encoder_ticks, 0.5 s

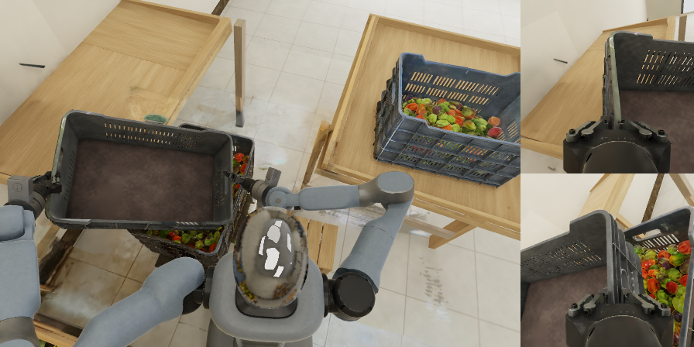R joints -151 -60 104 119 143 27 29, 461 175 991, 55 72 -43, 21 -62 -76, 20. L joints 11 55 33 -106 -93 16 23, 317 687 1182, 79 27 -55, 11 -95 -30, 11. Camera -115 17 1999, 50 2 -87, 6 -100 1
331,1363,3231,3401,3673,2355,2373,20,2173,2672,2428,844,995,2225,2304,11

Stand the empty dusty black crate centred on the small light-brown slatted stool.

360,1356,3249,3406,3694,2344,2404,0,2181,2660,2424,870,988,2232,2324,1
